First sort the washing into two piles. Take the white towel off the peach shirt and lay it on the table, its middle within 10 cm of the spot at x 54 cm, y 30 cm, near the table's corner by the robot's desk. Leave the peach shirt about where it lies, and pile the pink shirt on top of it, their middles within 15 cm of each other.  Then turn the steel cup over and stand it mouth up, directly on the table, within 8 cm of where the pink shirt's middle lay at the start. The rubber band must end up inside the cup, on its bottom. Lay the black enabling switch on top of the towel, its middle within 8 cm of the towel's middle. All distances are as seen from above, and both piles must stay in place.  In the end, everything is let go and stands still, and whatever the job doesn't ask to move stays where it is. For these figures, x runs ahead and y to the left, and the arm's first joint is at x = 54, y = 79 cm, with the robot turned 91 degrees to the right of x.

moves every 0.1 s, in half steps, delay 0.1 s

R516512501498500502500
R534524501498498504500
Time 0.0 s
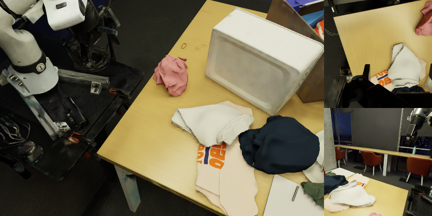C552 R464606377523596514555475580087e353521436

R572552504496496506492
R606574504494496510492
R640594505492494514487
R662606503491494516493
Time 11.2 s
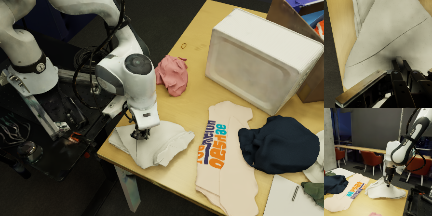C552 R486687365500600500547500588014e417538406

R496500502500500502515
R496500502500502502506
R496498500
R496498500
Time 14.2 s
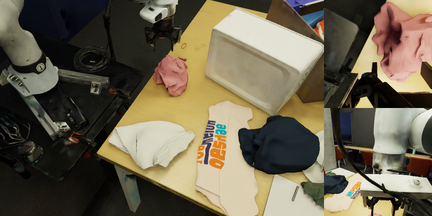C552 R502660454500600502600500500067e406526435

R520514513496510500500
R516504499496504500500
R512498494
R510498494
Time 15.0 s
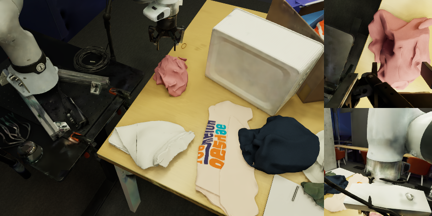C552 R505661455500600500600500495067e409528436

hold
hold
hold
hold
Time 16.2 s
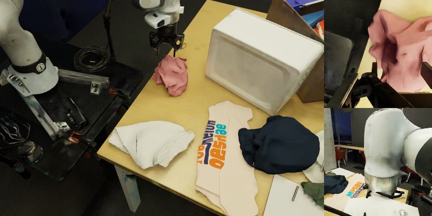C552 R505672456498600500599502490067e415532437

R512526506500500496460
R514508504500500494460
R512500504500500494460
R508500504500500494460
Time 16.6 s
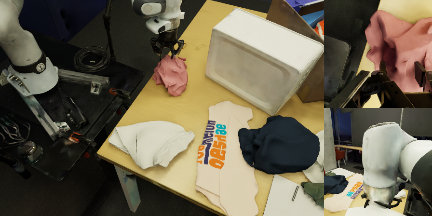C552 R505675457498600500599502490039e418534437

R504502504500500496465
R502502502500500496475
R500504500498500498481
R500504498500500498481
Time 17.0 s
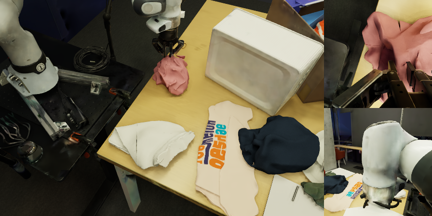C552 R506675458499600500599501490019e418534438

R498504496500500498481
R498504496
R498502498
R498502498
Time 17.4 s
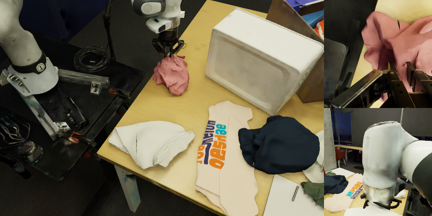C552 R506675458500600500599500490019e418534438

R496502498
R496502498
R496502498
R496502498
R496502498
R496502498
R496502498
R496502498
R496502498
R496482498
R496460498
R498416494
R498372492
R507350464498492502490
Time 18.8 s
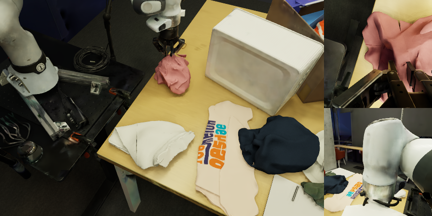C552 R508671457502600500599498489019e415532437

R518340439498486502490
R538374393496476500490
R555412358496468500490
R566448334494462500490
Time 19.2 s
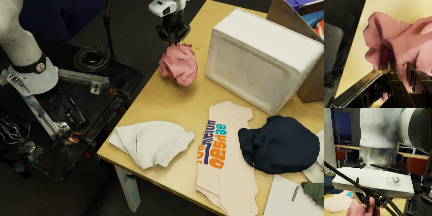C552 R514652446505600498600495496019e409528434

R574470328494460502490
R576480328494458502490
R580486333494458502490
R574488332494456502490
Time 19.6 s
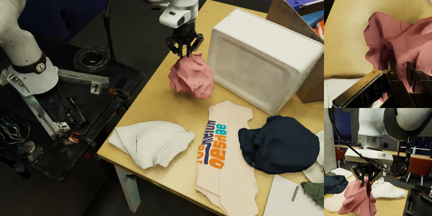C552 R524648419509600495599492514019e412530428

R570490330494456502490
R558490326496456504490
R552492324496458504490
R540494323498458504490
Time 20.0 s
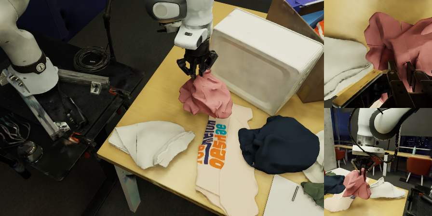C552 R532648392511599492594492532019e418535421

R534496323498458504490
R526498325500458504490
R522498325500458504490
R520504329502460502490
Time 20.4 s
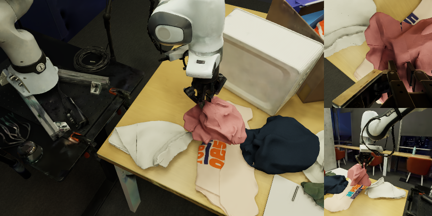C552 R535649363512599489587495550019e423541411

R522508331504460502490
R522536365506466502490
R524562395506472500490
R524594447508480500490
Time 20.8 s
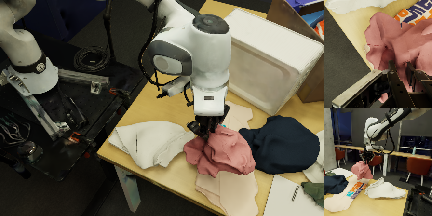C552 R534653338513598488579498562019e428549402

R527612483510486498490
R528600501508490496490
R528580505508492496490
R524540503508494496490
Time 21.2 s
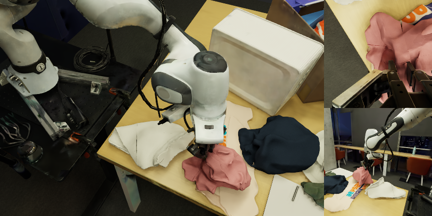C552 R535672336511599489576498565019e432558397

R520508499508494496490
R514496502508494496490
R512496504508496496490
R510498504508496496490
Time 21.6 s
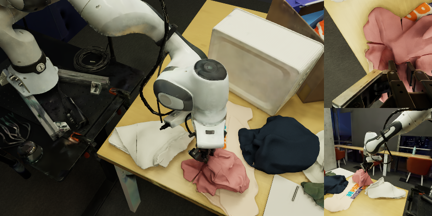C552 R536673336512599489576498565019e434560397

R510498504508496496490
R510498502508496498490
R506498502506496498490
R504500502
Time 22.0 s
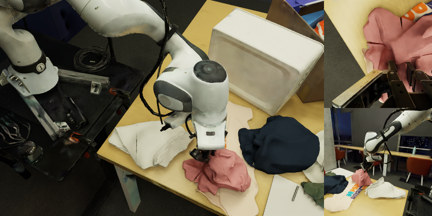C552 R538673336514599491575495566019e434561396

hold
R500500504
R498500504
R498500504
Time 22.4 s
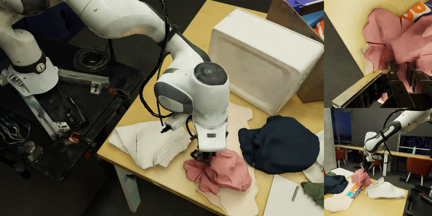C552 R538672336514599493574494567019e434561395

R498500504
R496500502
R496500502
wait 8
R498494502500502502535
R498488502500502502535
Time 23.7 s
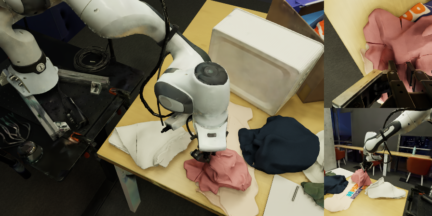C552 R538673336514599493574494567019e434561395

R498482500500502502535
R498476496498502500526
R496456496498502498523
R494436496498502498513
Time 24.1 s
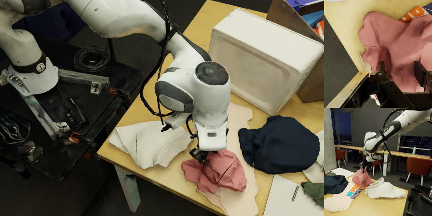C552 R538672337513599494574494567055e433560396

R474404501498500502515
R454378506500498504511
R408386513504488512514
R367406516505478520505
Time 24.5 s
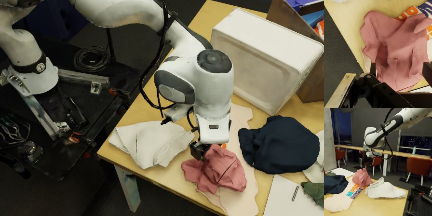C552 R535660338512599495573495568071e429555397

R325440514509470530506
R303468513511464534500
R291484513511460538500
R290490511509456538500
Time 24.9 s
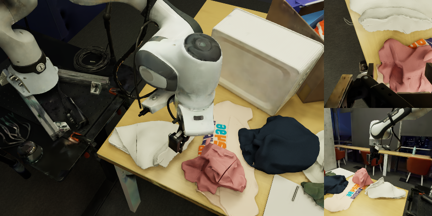C552 R512654341496600504562499578077e421544399

R290488511509454540500
R292486511509454540500
R294484509509454540506
R294484507509454538506
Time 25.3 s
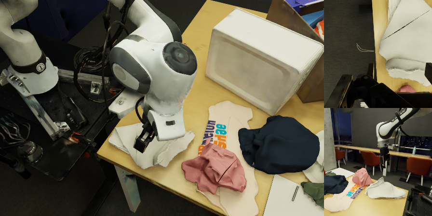C552 R483655344473596510543503590079e413537401

R296486507507454538505
R296490507507454536500
R298500509505454534500
R300508509503452532500
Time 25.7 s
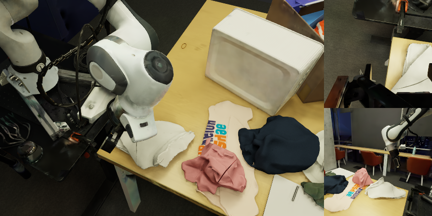C552 R454656346453588509522502598084e407532403

R304520511501452530500
R309530514501452526500
R319546516499452520500
R325558516497452516500
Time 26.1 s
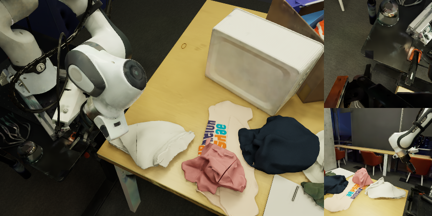C552 R426662349437577501501499600084e401528406

R333570516496452512500
R341578521496452508500
R357582521494456504500
R369582522492460502500
